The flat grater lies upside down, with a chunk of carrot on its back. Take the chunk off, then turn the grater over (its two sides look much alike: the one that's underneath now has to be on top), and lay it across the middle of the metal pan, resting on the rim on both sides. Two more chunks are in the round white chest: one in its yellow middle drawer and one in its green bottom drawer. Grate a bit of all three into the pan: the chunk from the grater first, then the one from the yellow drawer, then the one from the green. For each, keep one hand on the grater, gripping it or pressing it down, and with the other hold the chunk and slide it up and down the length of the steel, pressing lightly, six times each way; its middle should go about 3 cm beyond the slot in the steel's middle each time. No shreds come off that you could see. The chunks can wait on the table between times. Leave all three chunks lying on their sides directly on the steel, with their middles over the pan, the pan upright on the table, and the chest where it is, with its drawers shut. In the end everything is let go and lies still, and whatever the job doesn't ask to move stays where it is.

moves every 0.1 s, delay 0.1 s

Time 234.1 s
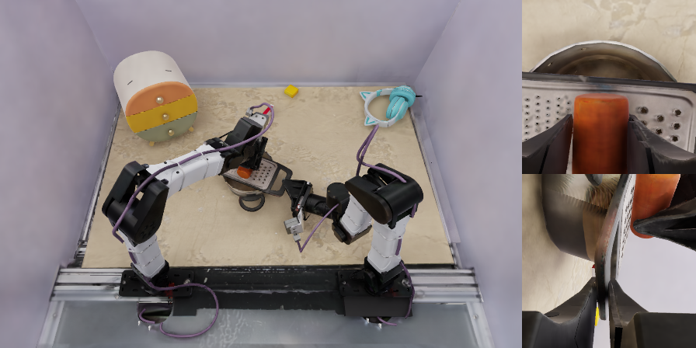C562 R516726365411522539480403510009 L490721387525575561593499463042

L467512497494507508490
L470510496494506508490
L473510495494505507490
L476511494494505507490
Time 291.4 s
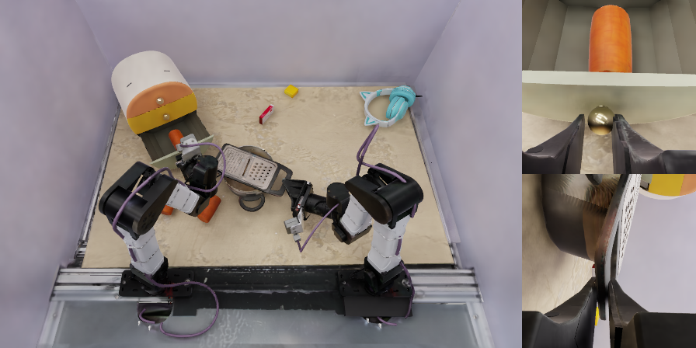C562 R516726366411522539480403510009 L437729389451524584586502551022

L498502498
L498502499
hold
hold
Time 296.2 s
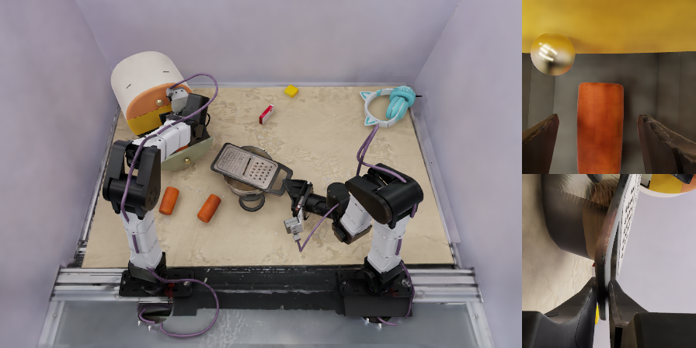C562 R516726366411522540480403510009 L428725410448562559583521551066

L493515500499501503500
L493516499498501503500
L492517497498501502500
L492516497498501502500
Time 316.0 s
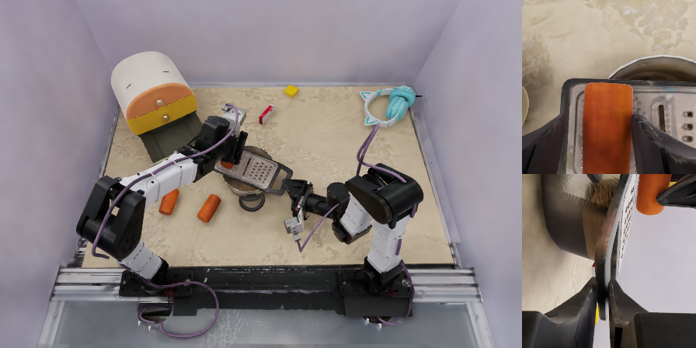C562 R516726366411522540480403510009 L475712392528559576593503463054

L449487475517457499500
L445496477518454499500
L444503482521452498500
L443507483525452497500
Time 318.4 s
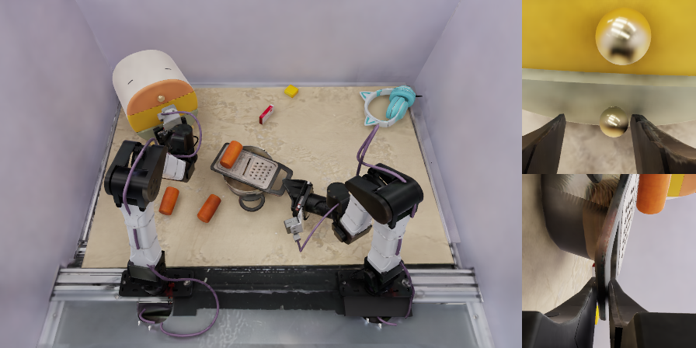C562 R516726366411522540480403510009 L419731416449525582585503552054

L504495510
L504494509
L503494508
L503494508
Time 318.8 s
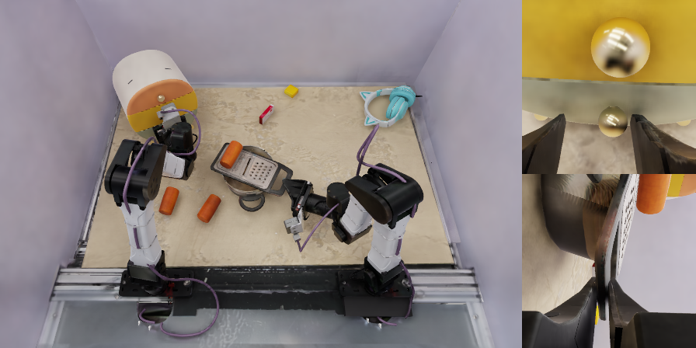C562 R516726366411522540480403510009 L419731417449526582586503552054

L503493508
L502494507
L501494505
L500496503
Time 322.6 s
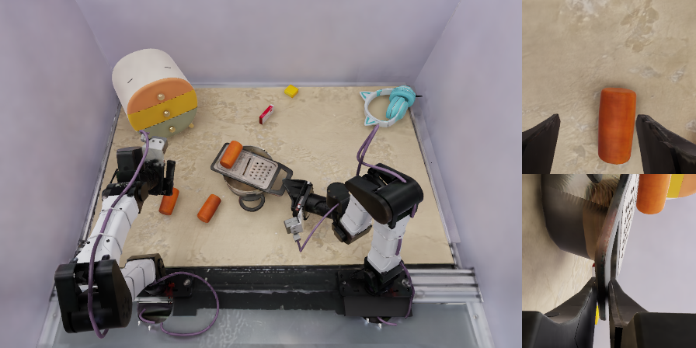C562 R516726366411522540480403510009 L423721365508574567599503485064

L506520479490503499500
L504515484493502499500
L503507492496502499500
L502502498
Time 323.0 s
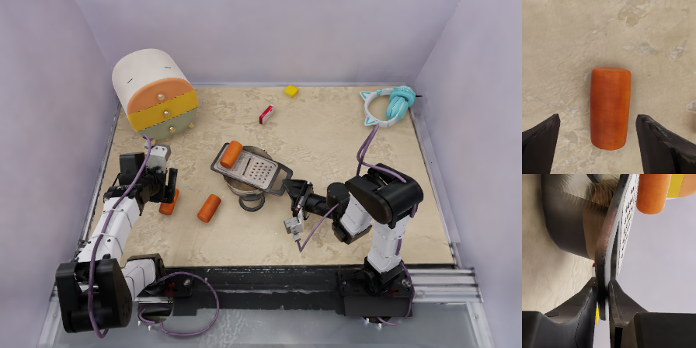C562 R516726366411522540480403510009 L424726360510579560599501483064

hold
L500498502
L500497502
L500497502
L500497503
L500497502
L500497502
L500497502
L500497502
L500498502
L499498502
L499498502
L499498502
L499498502
L499498502
L500507502
L500516503
L500517502
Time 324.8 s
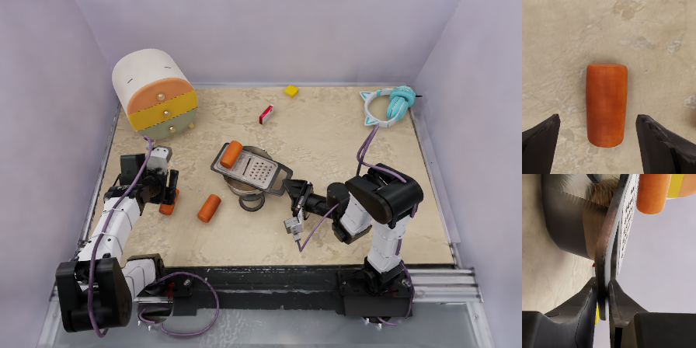C562 R516726366411522540480403510009 L425727359511579560598500482064

L501525499
L501526497
L501525498
L501523498
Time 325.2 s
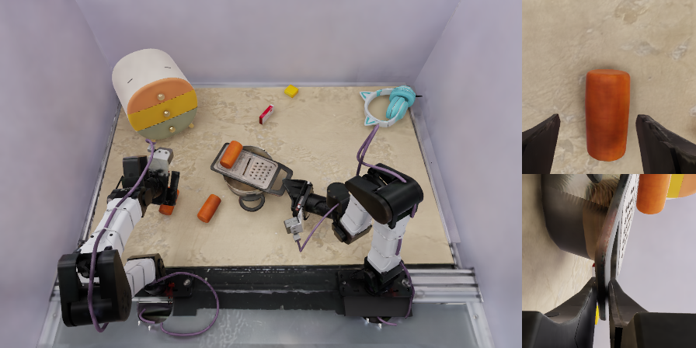C562 R516726366411522540480403510009 L425732360511579560598500482064

L501519499
L501518499
L501518497
L501518496
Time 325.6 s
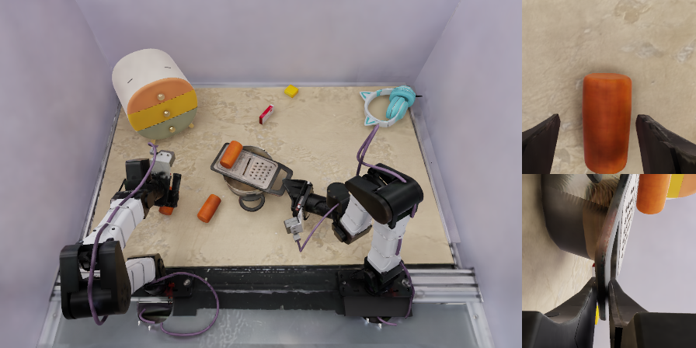C562 R516726366411522540480403510009 L425735361511579561598500481064

L501518495
L501515495
L501513495
L500510495
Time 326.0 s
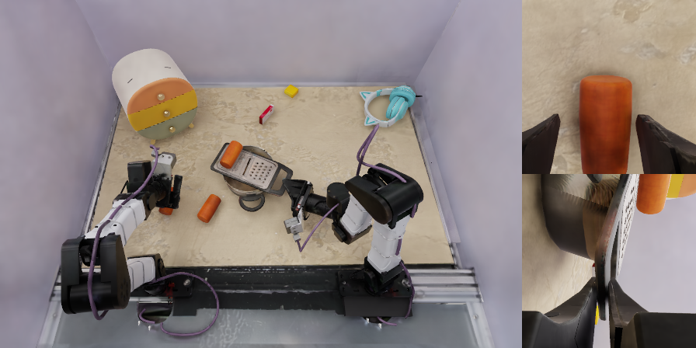C562 R516726366411522540480403510009 L425738361512579561598500481064

L500510494
L500511493
L500511493
L500510493
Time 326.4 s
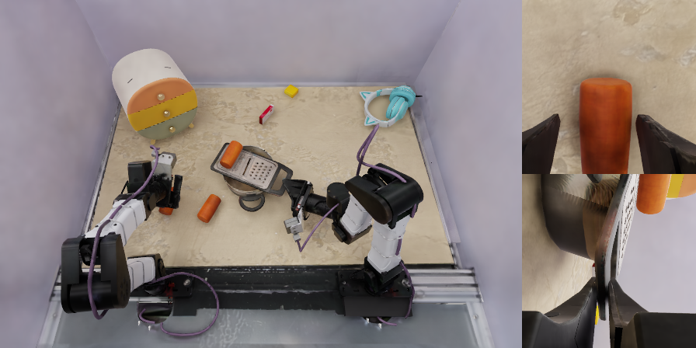C562 R516726366411522540480403510009 L425738361512578561598500481064

L499505496
L499501499
hold
hold
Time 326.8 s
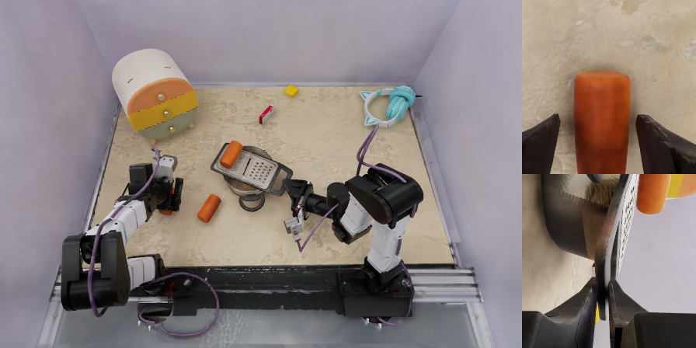C562 R516726366411522540480403510009 L425740360512580560598500481064

hold
hold
L500500500500501500460
L500500500500501500460
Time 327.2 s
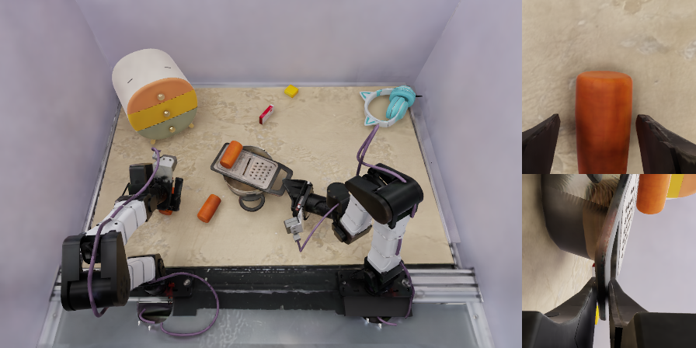C562 R516726366411522540480403510009 L425740360511580560598500482058

L500500500500501500460
L500500500500501500460
L500500500500501500460
L500500500500501500460
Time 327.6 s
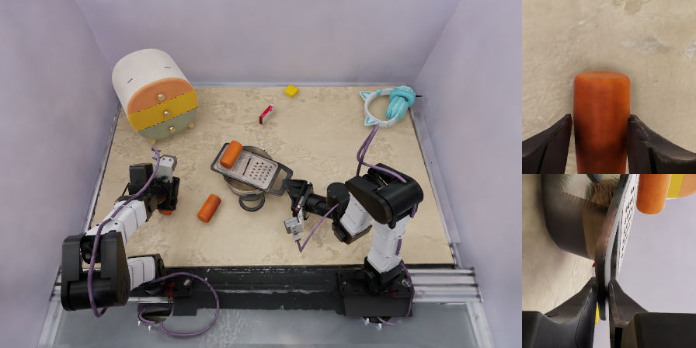C562 R516726366411522540480403510009 L425740360511580560598500482044

L500483500
L500466500
L507444502
L513425510502502500490
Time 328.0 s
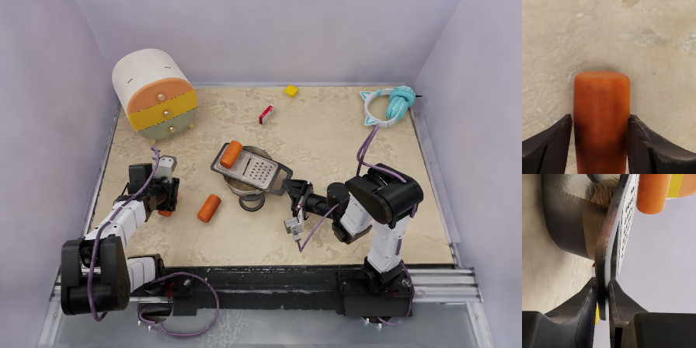C562 R516726366411522540480403510009 L425737359511580558598500482044

L524422511501503500490
L530429506498502500490
L538442503495501500490
L542449504494500500490
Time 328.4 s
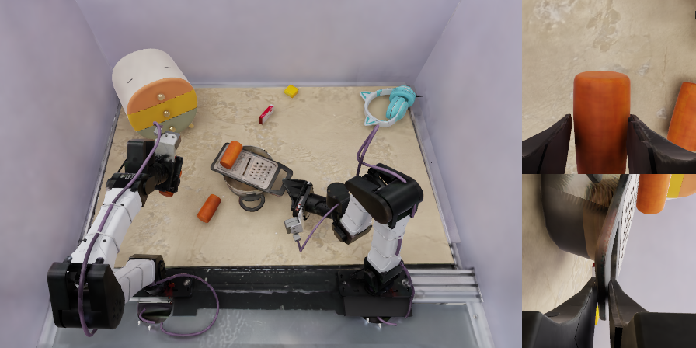C562 R516726366411522540480403510009 L434713365516576563597501474044

L550463510494500501490
L554473514496500501490
L559484518498500501490
L560489521499500501490
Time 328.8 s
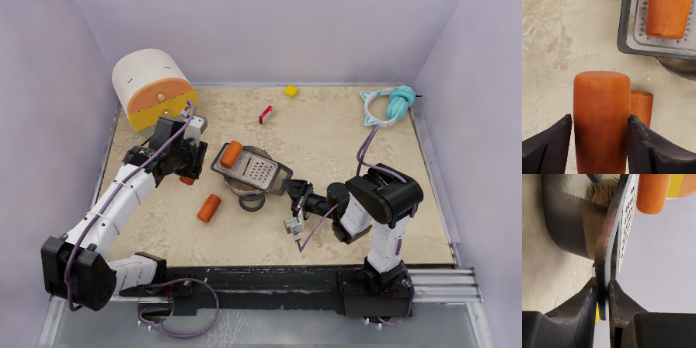C562 R516726366411522540480403510009 L453703369521580557594500466044

L561491526501500500490
L563490529503500499490
L564493530504500499490
L566494532505501498490
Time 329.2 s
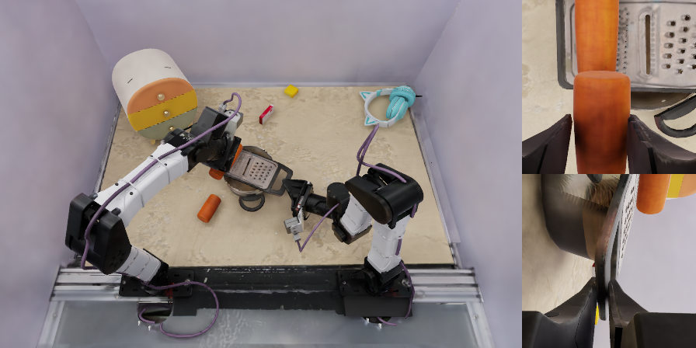C562 R516726366411522540480403510009 L473705374523583551591500459044

L550501528506499497490
L532508522506498497490
L513502515506496497490
L506496512506496498490
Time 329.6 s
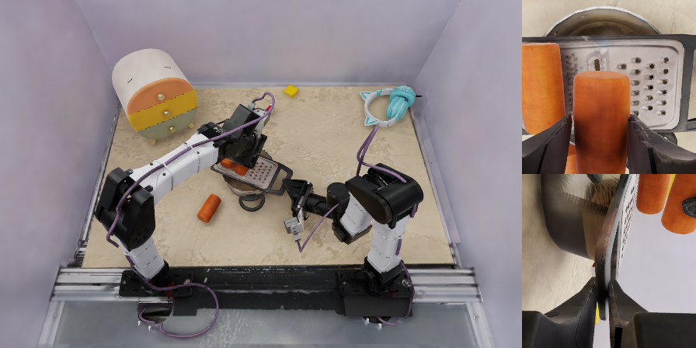C562 R516726366411522540480403510009 L488710380525583550590500456044

L503495508505497498490
L502496506503497499490
L501497505503497500490
L501496504503497500490
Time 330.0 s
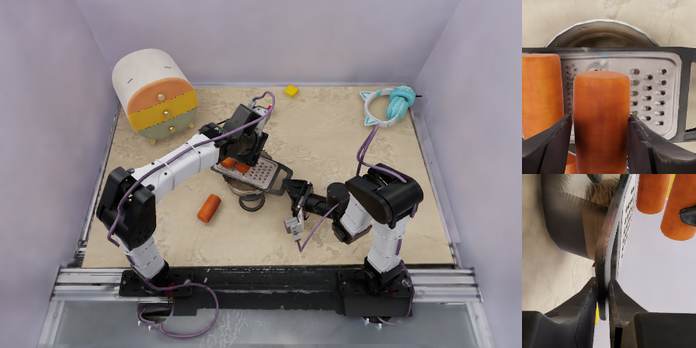C562 R516726366411522540480403510009 L489710381525581553590500457044

L501496504502498500490
L501497503
L500497503
L500497502
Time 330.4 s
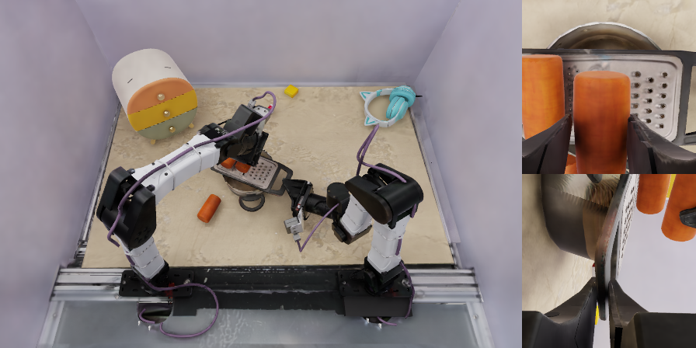C562 R516726366411522540480403510009 L489709382524580554591501458044

L501497502
L501497502
L501497502
L501497502
L501496502
L501496501
L501497501
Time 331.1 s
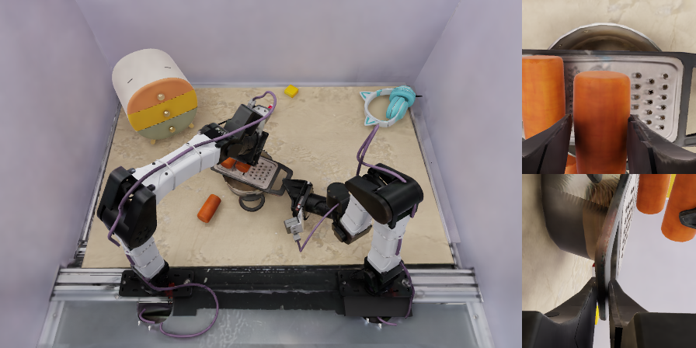C562 R516726366411522540480403510009 L489709382524580555591501458044

hold
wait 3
L499509500
L498517500
L498517500
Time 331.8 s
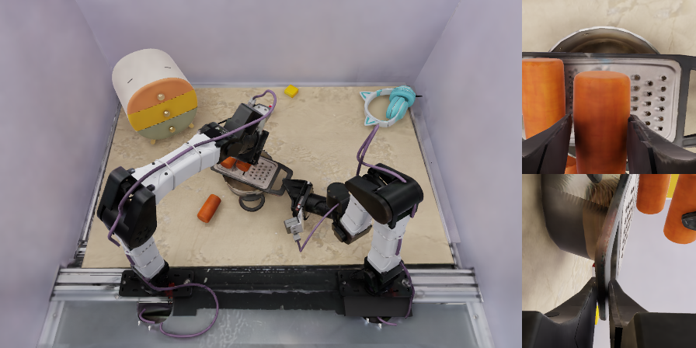C562 R516726366411522540480403510009 L489708383525580555591501458044

L497523499
L496525497
L496526497
L497524497
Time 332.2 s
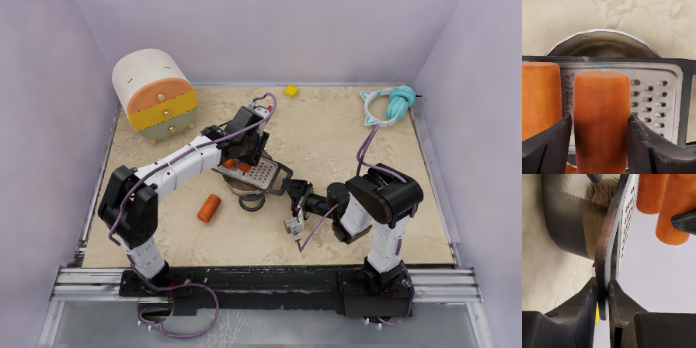C562 R516726366411522540480403510009 L490712383525579556591501458044

L497521498
L497520498
L496520497
L495521497
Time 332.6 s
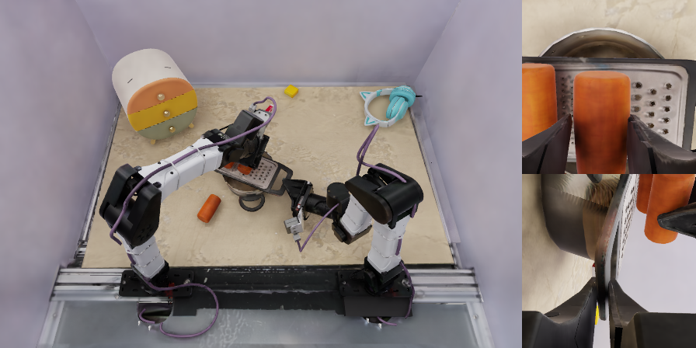C562 R516726366411522540480403510009 L490715383525579556591500458044

L495520497
L495517497
L495514497
L495512496
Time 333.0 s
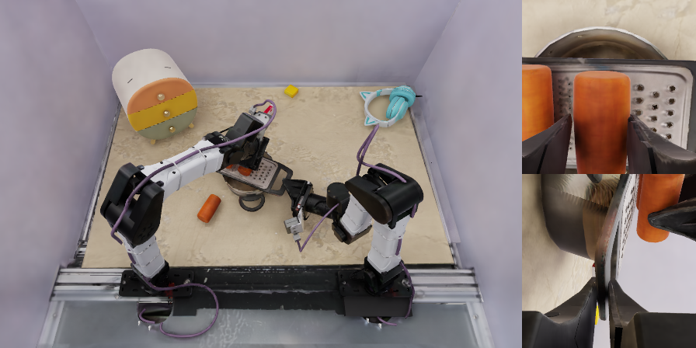C562 R516726366411522540480403510009 L490717383525579556591500459044

L495512496
L495510495
L498505497
L499503498
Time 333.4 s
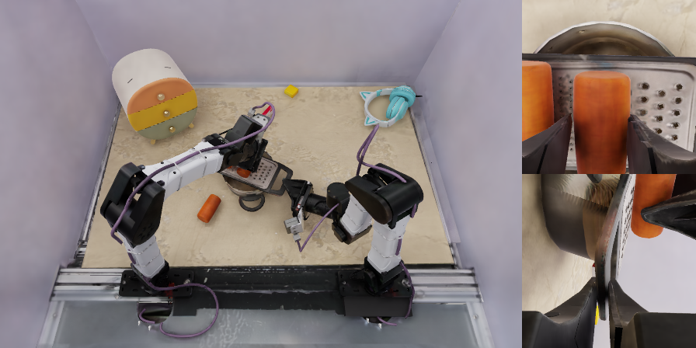C562 R516726366411522540480403510009 L489719383524580555591501459044

L498503498
L498503498500501500514
L498503498500500500510
L498503498499500501510
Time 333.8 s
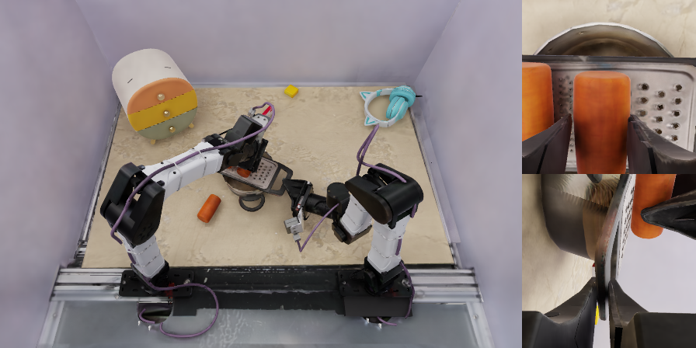C562 R516726366411522540480403510009 L489720383525579556591501458049

hold
L501497500
L501497500
L501481500
L501464500
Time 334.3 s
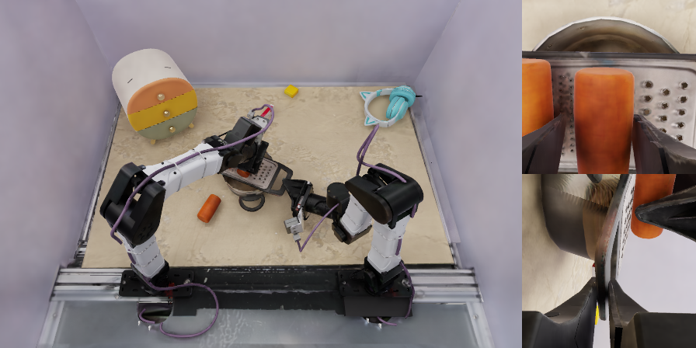C562 R516726366411522540480403510009 L488721382524580555591501458054

L489460489501500500511
L476464476501501499511
L459485458500501500508
L450504449
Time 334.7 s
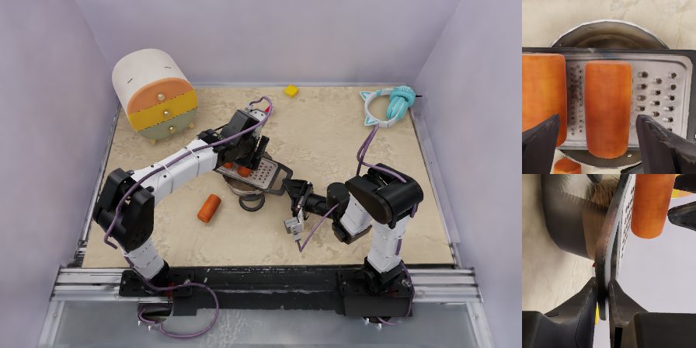C562 R516726366411522540480403510009 L486711380525579556591501458064

L448521446498502501500
L451526449
L456524454501503499500
L459521458503503498500
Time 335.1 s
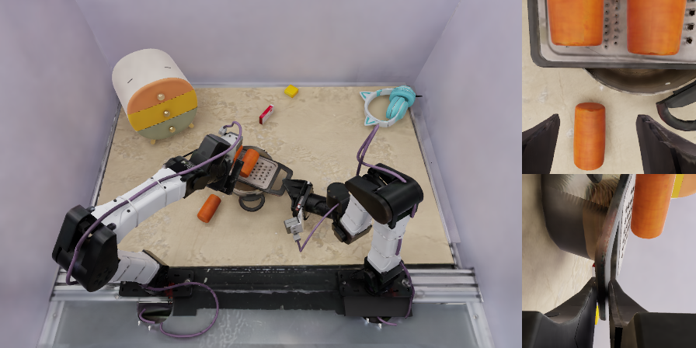C562 R516726366411522540480403510009 L468717363523581554591502458064

L474524472503503498500
L487528485502503498500
L500521497501503498500
L504512502501502498500
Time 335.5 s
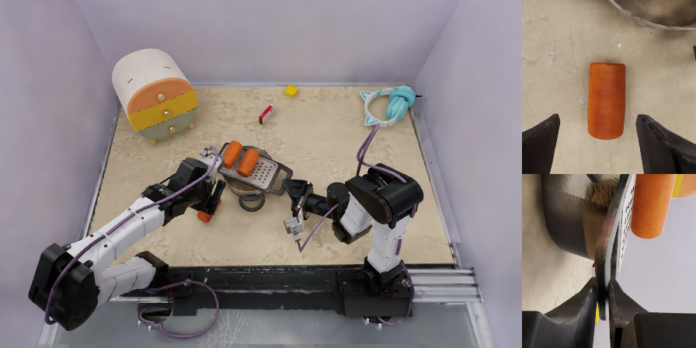C562 R516726366411522540480403510009 L458724353524580555590502457064

L505504504
L504500504502501498500
L503501502
L502502500
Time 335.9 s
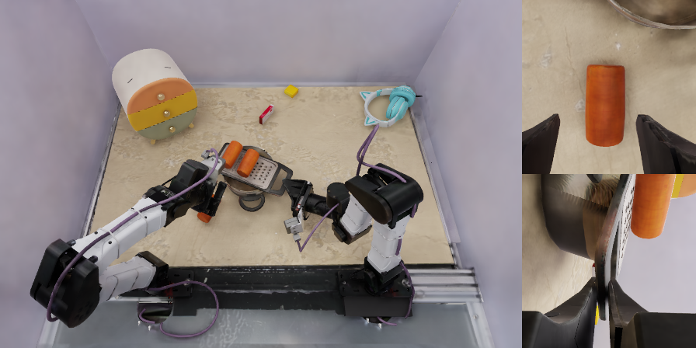C562 R516726366411522540480403510009 L459726353525580555590502456064

L501503500
L500503499
L499503498
L499502499
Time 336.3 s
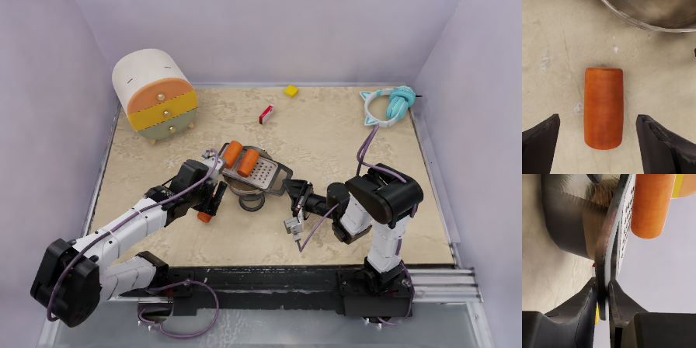C562 R516726366411522540480403510009 L459726354526579555590501456064

hold
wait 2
L500510500
L499519500
L499518500
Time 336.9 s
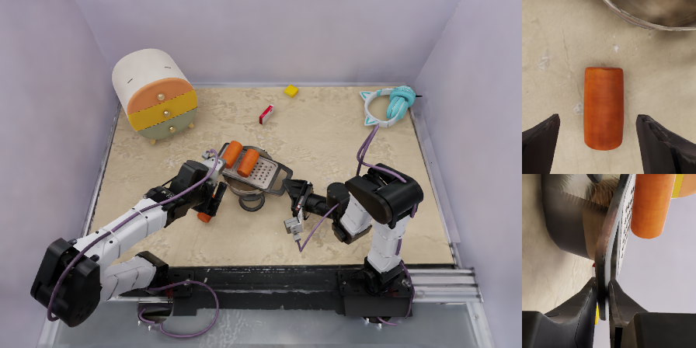C562 R516726366411522540480403510009 L459728353526580555590501456064

L500517502
L503511506503499498500
L503512506503499498500
L502511504
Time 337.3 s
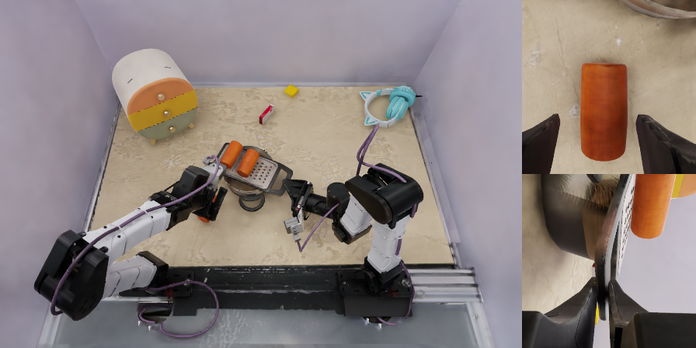C562 R516726366411522540480403510009 L458735352525581553590501456064

L502507505
L502505506
L502506505
L501507504
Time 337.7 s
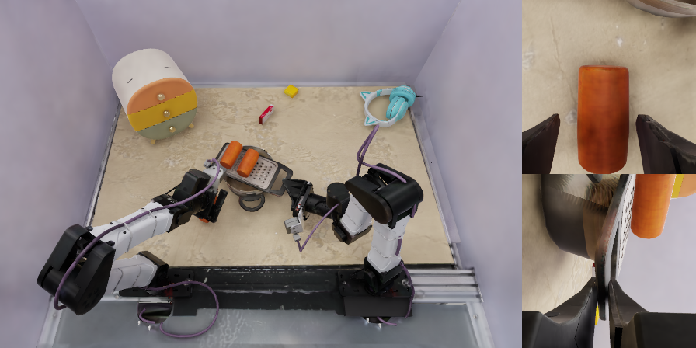C562 R516726366411522540480403510009 L458738353526580554590501456064

L501508503
L501504503
L502501503
L502498503
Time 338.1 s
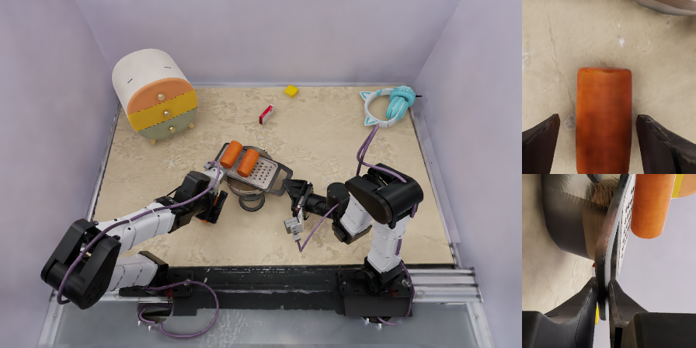C562 R516726366411522540480403510009 L458741353526580554590501457064

L501498502
hold
hold
L501499501500500500460
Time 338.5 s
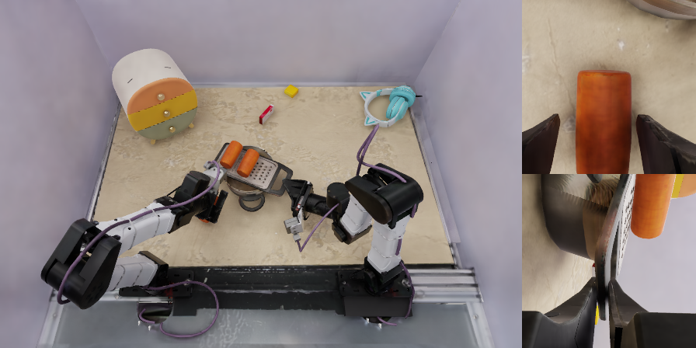C562 R516726366411522540480403510009 L458740353526579555590501457064

L500499501500500500460
L500499501500500500460
L500499501500500500460
L500499501500500500460
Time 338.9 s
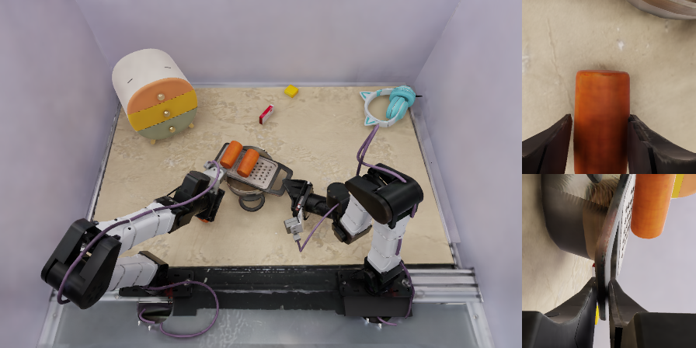C562 R516726366411522540480403510009 L458740353526579555590501456044

L500499501500500500460
L500484501
L500468501
L504446503
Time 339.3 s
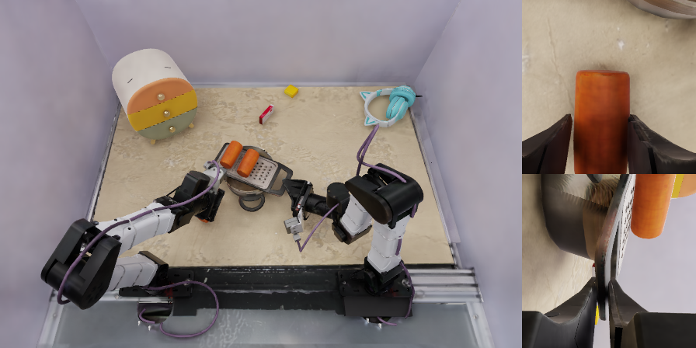C562 R516726366411522540480403510009 L458740353526580554590501456044

L508429506
L513424507
L513430503
L515436499496499503490
